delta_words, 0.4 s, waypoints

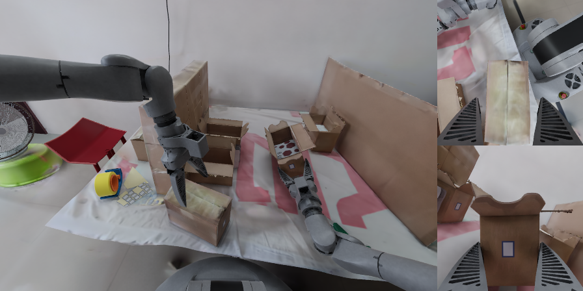R 349 577 592, 3 0 100, 89 -45 -3, 115. L -73 460 364, 23 97 -11, -44 0 -90, 119. Base. Camera 669, 0 62 79, 100 -1 0

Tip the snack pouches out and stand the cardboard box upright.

R right 4 up 7 away 24 tipright 10 close 38 B500500500
